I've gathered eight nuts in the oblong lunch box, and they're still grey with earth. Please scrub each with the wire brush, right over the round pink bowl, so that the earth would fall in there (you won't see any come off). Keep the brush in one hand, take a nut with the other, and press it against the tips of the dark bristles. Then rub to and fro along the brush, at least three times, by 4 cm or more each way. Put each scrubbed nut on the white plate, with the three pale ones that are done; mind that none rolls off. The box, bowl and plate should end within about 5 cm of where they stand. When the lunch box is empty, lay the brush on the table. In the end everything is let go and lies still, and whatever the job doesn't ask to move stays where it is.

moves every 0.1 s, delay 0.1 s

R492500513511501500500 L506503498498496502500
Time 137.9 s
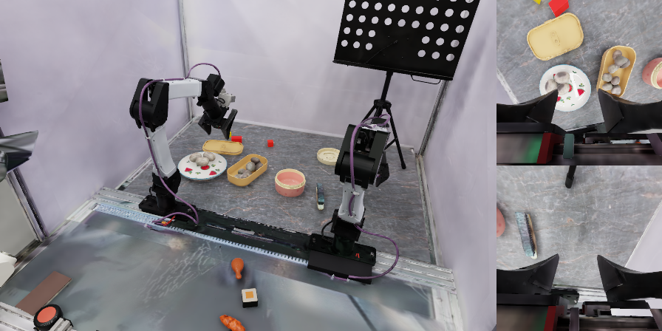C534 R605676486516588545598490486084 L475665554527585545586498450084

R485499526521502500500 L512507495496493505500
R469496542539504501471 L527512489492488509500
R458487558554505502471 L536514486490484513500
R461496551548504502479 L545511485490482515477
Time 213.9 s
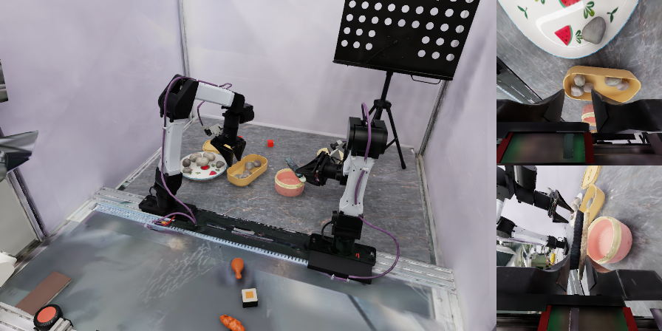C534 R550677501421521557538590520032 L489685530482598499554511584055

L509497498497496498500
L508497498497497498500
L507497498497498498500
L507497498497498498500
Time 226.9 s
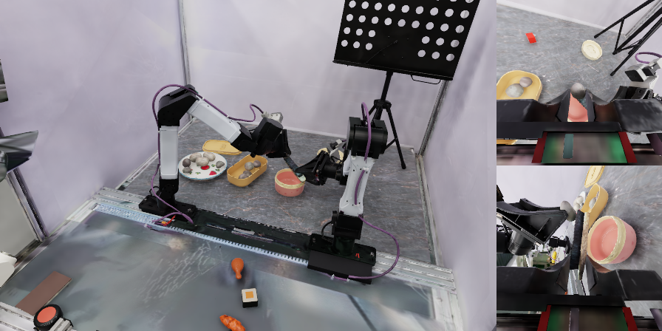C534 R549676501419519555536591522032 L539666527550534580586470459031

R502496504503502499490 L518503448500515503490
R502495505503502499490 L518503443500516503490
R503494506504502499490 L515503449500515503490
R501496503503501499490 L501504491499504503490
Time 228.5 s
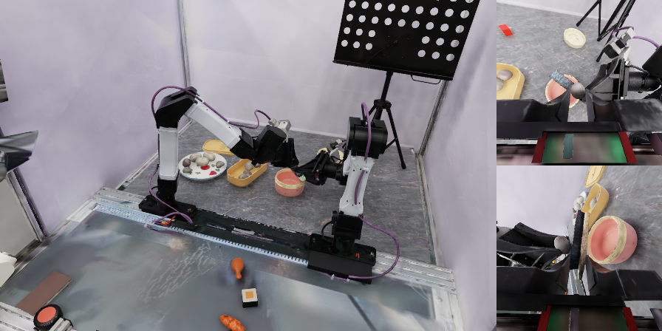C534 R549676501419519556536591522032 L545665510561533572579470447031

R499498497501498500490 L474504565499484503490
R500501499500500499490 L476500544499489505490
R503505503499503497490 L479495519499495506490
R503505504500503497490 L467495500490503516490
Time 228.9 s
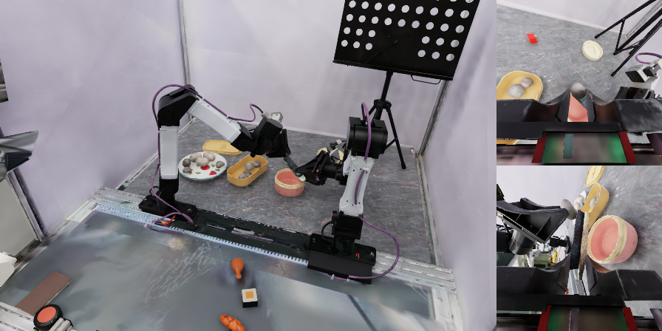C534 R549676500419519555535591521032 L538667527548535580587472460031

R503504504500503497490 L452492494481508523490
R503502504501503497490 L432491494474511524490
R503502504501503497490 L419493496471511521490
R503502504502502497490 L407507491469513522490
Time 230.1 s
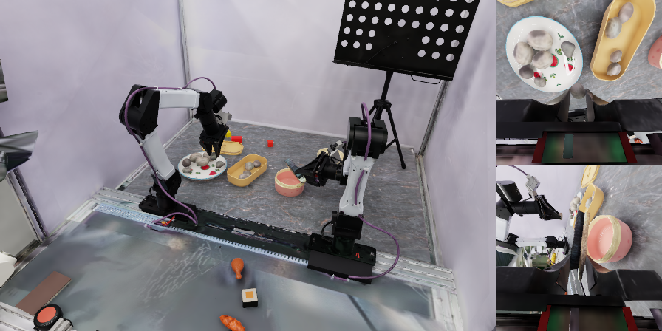C534 R550677501421521557538591519032 L467675531517594529591496460031

R500498501 L489491504497506501490
L499491499498506499490
L501491496498505498490
L501491497498503498490
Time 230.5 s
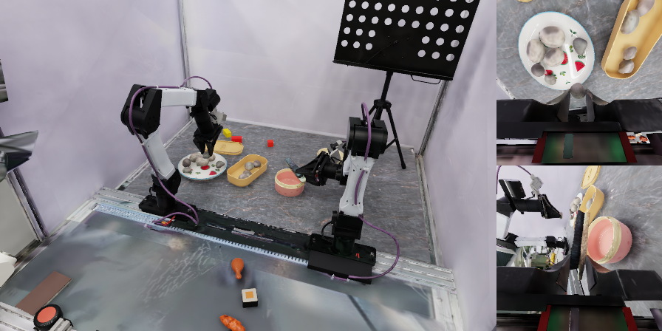C534 R550677501421521557538590520032 L464675533516595528590498457031

L501491497498503498490
L501492498498502498490
L500495498
L500498498
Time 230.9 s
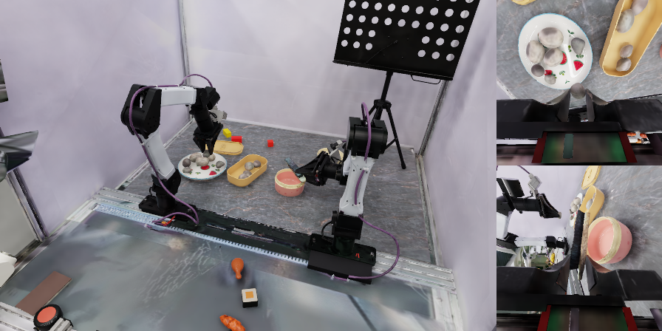C534 R550677501421521557538590520032 L465672533518595526589496455031

hold
hold
hold
hold
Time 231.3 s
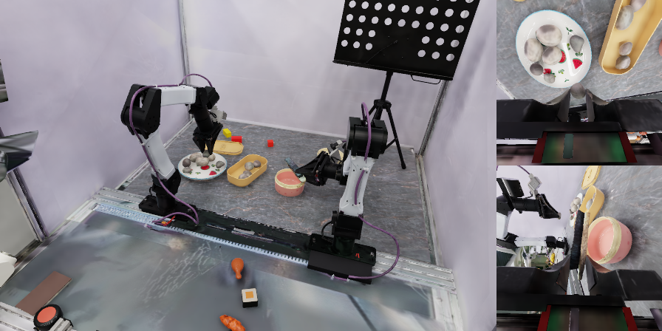C534 R550677501421521557538590520032 L465672532518595525589495455031

hold
L491505500498492504490
L482511498496484507490
L468520495491472513490
L457527492487462518490
L453533489485459521490
L454536486484459522490
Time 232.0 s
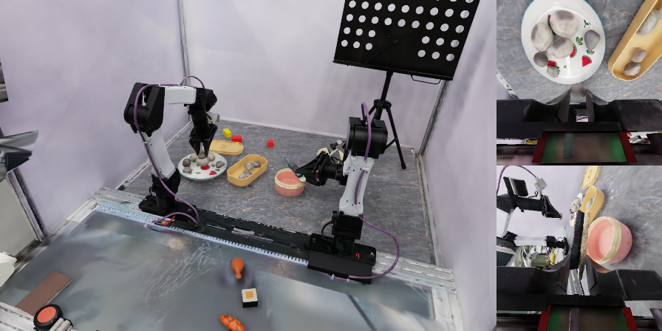C534 R550677501421521557538590520032 L456678532502598518598502481031

L467540492491474515490
L479544498497488507490
L487541498500496503490
L493535502503498501490
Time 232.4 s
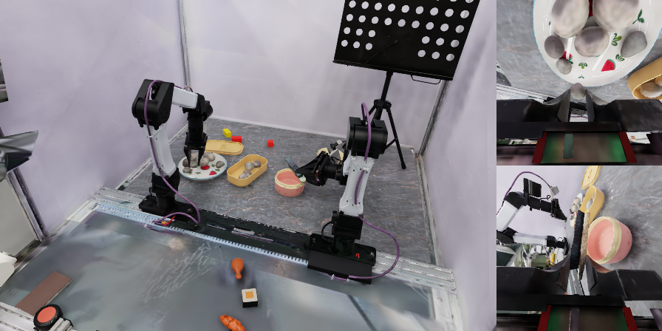C534 R550677501421521557538590520032 L449688531490599509600510500031

L496529503
L496527500501499501490
L496521497
L495516496
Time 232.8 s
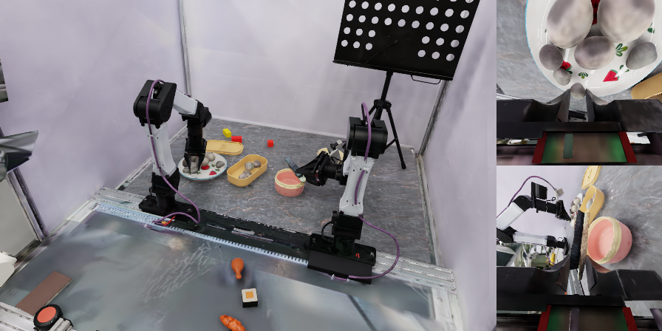C534 R550677501421521557538590520032 L449694533491599511600509502031

L495511494
L495509493498500502490
L495509491497500503490
L495509490497500503490
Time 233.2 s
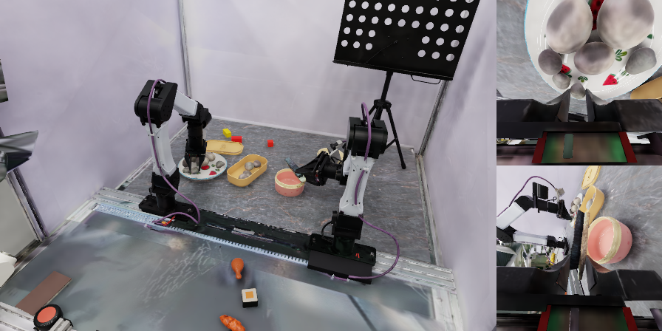C534 R550677501421521557538590520032 L449695534491599512600508502031

L495508491497500503490
L496505494
L497502499
hold
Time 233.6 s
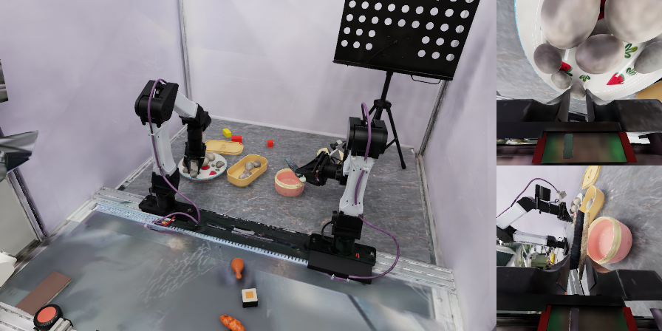C534 R550677501421521557538590520032 L448697531490599509600510502031

hold
hold
hold
hold
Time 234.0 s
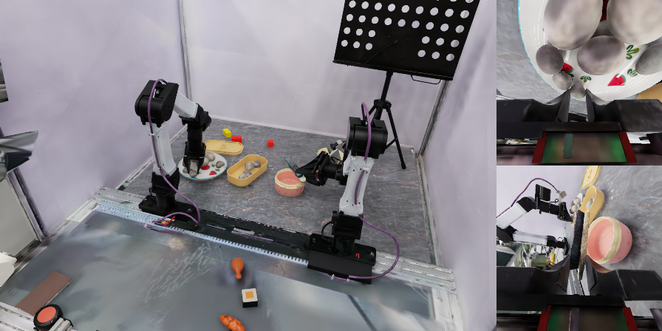C534 R550677501421521557538590520032 L448697532489599510599511502031

hold
L500500499500500500514
L500499499500500500508
L500499499500500500507
L501497499
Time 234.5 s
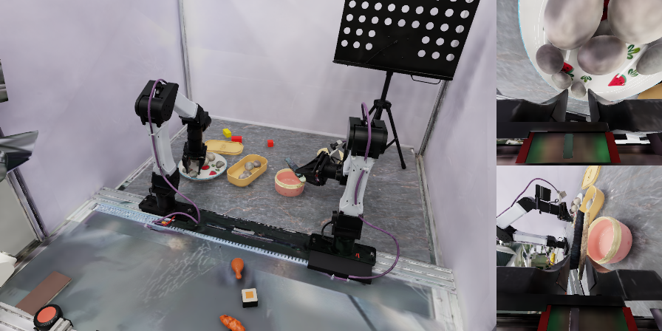C534 R550677501421521557538590520032 L447697531489599510599511502038

L500485495498500500500
L500472490496500501500
L503452493499507500500
L507433499503515498500
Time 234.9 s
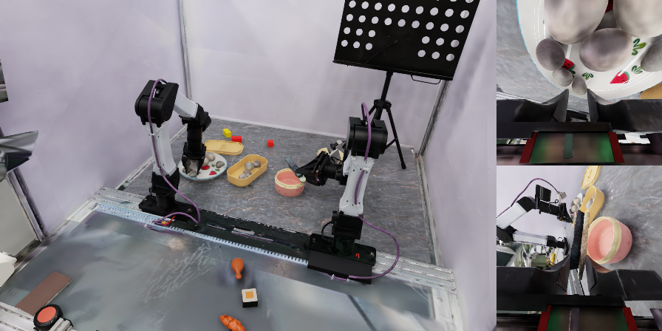C534 R550677501421521557538590520032 L447694529487599506599513501038

L534437516512521495500
L558449528517524493500
L577473532517525492500
L584489535515524492500
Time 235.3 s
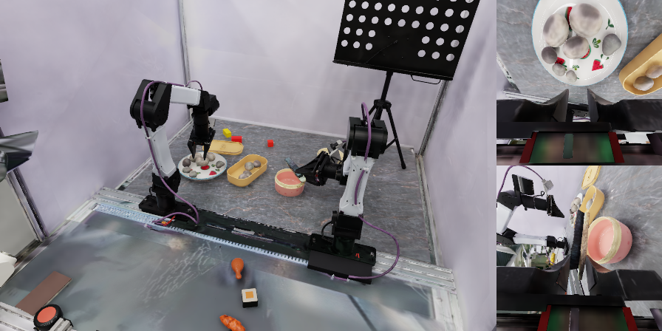C534 R550677501421521557538590520032 L461678535496598522597509479038

L585497537514522493515
L587497539515523492515
L588494538516524491511
L588493536516525491500
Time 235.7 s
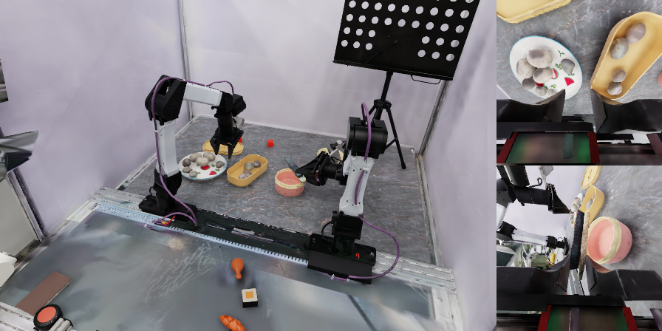C534 R550677501421521557538590520032 L485682542505596529590508456053

L584495533514524493500
L581498530512524495500
L563500522508519497500
L547501514504514498500
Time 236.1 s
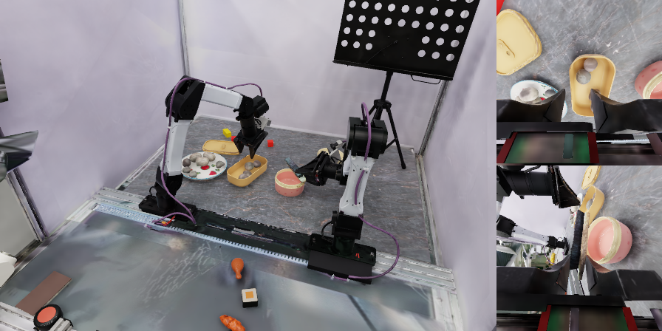C534 R550677501421521557538590520032 L508686549515593534577511437053

L527496509503508498500
L517491507503504497500
L512488506503503496500
L511488505503502496500
